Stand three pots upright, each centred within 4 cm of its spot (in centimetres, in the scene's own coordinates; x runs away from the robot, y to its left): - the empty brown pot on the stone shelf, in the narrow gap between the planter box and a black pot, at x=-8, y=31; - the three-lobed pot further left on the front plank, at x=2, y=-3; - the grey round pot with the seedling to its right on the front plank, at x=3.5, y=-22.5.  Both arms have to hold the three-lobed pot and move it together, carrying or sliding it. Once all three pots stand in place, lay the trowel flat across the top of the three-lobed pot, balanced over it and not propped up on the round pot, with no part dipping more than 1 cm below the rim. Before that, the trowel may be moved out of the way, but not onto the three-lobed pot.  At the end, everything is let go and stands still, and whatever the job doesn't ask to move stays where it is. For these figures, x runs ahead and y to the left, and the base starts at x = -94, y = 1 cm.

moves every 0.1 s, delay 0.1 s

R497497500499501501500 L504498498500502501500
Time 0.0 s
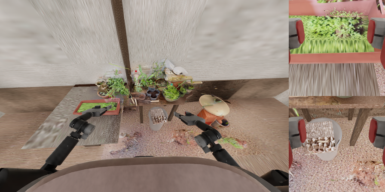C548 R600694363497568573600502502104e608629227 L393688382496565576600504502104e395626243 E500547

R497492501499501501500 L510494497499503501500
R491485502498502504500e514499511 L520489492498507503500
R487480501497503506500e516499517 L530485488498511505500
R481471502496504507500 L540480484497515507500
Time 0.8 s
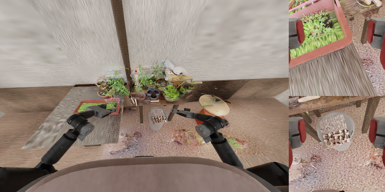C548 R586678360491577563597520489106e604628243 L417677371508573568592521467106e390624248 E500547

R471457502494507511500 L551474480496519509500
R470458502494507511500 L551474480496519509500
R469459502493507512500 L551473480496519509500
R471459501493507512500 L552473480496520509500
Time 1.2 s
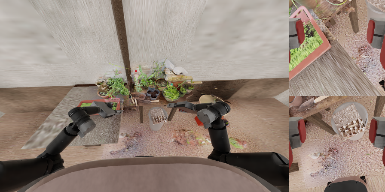C548 R572662359483582555591534476106e592621262 L437668362514579559575530441106e393619261 E500547

R471458501493507512500 L552473481496520509500
R471459501493507512500 L551473480496519510500
R471459501493507511500 L551472480496519510500
R472462500494507511500e491469526 L551473480495520509500e546467524
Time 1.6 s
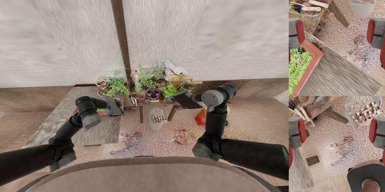C548 R559646357474585546580546462106e582609276 L458658354517586548550535421106e404609276 E500547

R474463501494507511500e497472523 L550473480495519509500e547465519
R482471501495506508500 L544476482496515507500
R485476501496504506500 L536479485498514506500
R490484501497503504500e506488510 L525486489498509504500
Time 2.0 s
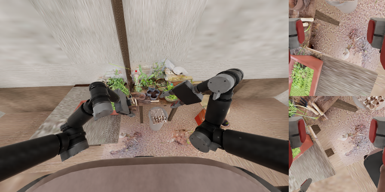C548 R550634356466585541570552451106e578598284 L475649348517591539526533409106e420596284 E500547

R495489501499502503500e512495509 L516491493499505502500
R502495502 L508495496
R502498502 L504497498
R503499502 L502498498
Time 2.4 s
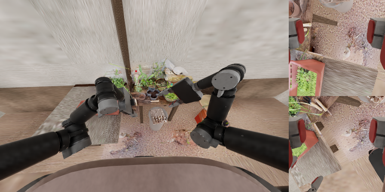C548 R545629356463584539566554448106e580595286 L481646345516592536516533407106e425590286 E500547

R503499502 L502498498
R503499502 L502499499
R503499502 L502499499
L501499499
hold
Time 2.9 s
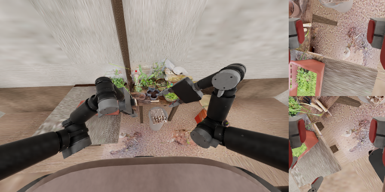C548 R546629356463584539566554448106e580595287 L482646345516592535516533407106e425590286 E500547

hold
B505499500
B510498500
B515497500
B518496500
B519495501
B519495501
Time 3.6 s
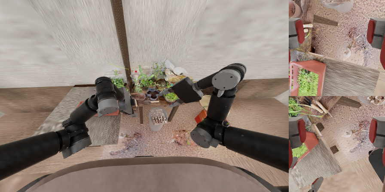C546 R543626361463584539567554449106e578592292 L479643350516592536517533407106e423586290 E500547

B518495500
B518495501
B518495501
B519495501
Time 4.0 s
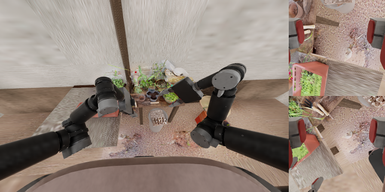C546 R545625360462584539567554449106e580590291 L481642347516592536518533407106e425585287 E500547

B519495501
B519496501
B519496501
B518496501
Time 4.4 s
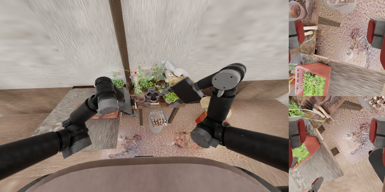C547 R548625357463584539567554449106e582590288 L483641345516592536517533407106e428585286 E500547

B518495501
B518495501
B519495501
B519495501
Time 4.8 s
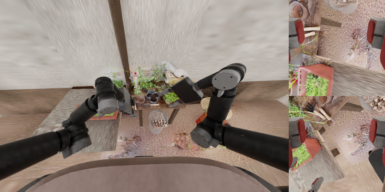C546 R541625363463584539567554448106e575591294 L476642352516592535516533407106e420586293 E500547

B519495501
B519495501
B518495501
B518495501
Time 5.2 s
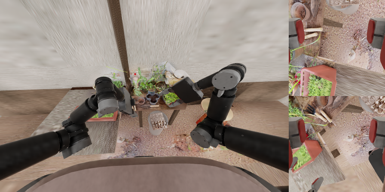C547 R545626358463584539567554448106e579592289 L481643346516592536517533407106e425587287 E500547

B518496501
B519496501
B519496501
B519495501
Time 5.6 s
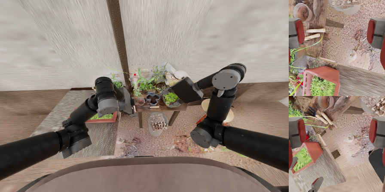C546 R544625360463584539567554448106e579591291 L480642349516592535516533407106e424586290 E500547

B519495501
B518495501
B518495501
B518495501
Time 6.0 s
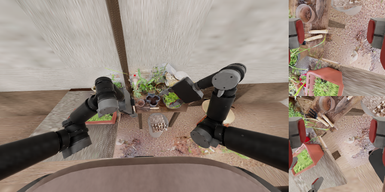C547 R540627358463584539567554448106e574593289 L476644347516592535516533407106e419588288 E500547

B519495501
B519495501
B519496501
B519496501
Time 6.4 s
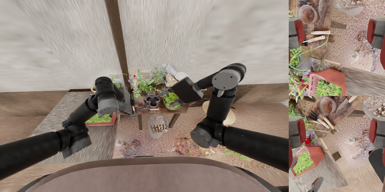C547 R542625359462584539567554449106e577591290 L478642347516592536518533407106e422586287 E500547

B518496501
B518495501
B518495501
B519495501
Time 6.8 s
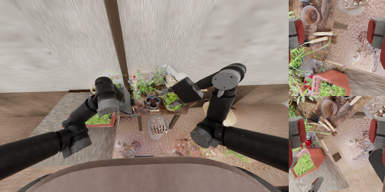C547 R545629362463584539567554448106e579595293 L481646351516592535516533407106e424590291 E500547

B519495501
B519495501
B519495501
B518495501
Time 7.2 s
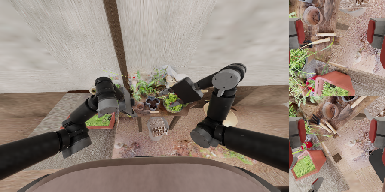C546 R545624359463584539567554448106e579590290 L480641348516592535516533407106e424585289 E500547

B518495501
B518496501
B519496501
B519496501
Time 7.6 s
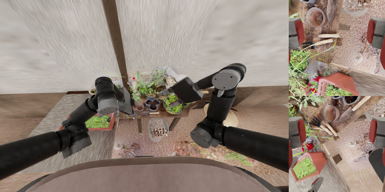C547 R540629360463584539567554449106e574595291 L475646348516592536517533407106e419590289 E500547

B519495501
B519495501
B518495501
B518495501
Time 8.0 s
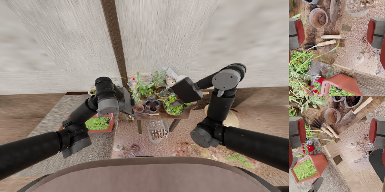C547 R544626355463584539567554448106e578592286 L479643344516592535516533407106e423587285 E500547

B518495501
B519495501
B519495501
B519495501
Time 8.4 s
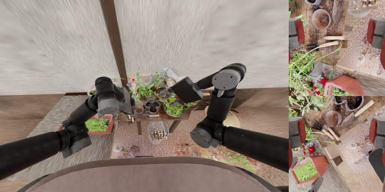C547 R541625361463584539567554449106e576591292 L477642349516592536517533407106e421586290 E500547

B519496501
B519496501
B518496501
B518495501
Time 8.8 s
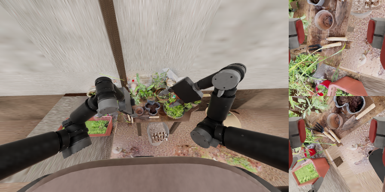C548 R543626356463584540566554447106e576591286 L479642345517592535515533407106e421586287 E500547

B518495501
B518495501
B519495501
B519495501
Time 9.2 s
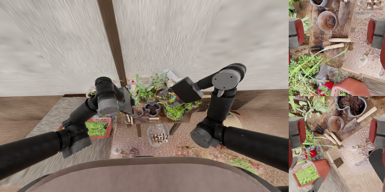C547 R543626360463584539567554448106e577592290 L479643348516592535516533407106e422586289 E500547

B519495501
B519495501
B519495501
B518496501
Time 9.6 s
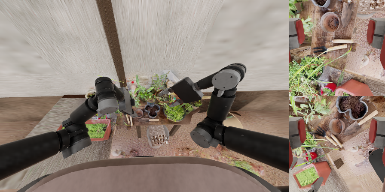C547 R546627361463584539567554448106e580593292 L482644350516592535516533407106e425587291 E500547

B518496501
B518496501
B518495501
B519495501
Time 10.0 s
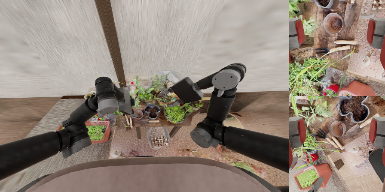C547 R543628355463584539567554448106e577594286 L479645344516592535516533407106e422589285 E500547

B519495501
B519495501
B519495501
B518495501
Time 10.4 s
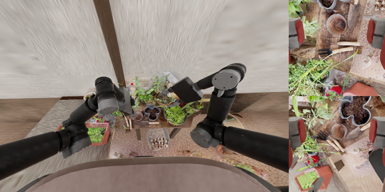C547 R541627357463584539567554448106e575593288 L477644346516592535516533407106e420587287 E500547

B518495501
B518495501
B518496501
B519496501
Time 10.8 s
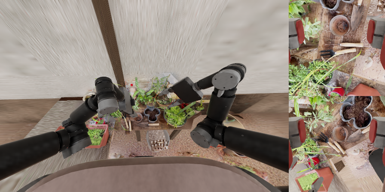C547 R543627359463584540566554448106e576593290 L478644349517592535515533407106e422588290 E500547

B519496501
B519495501
B519495501
B518495501
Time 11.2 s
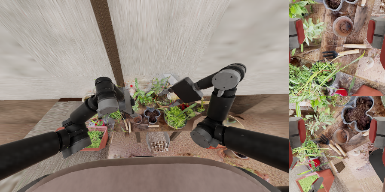C547 R546624358463584539567554449106e580590289 L482641346516592536517533407106e426585287 E500547

B514496501
B509497501
hold
hold
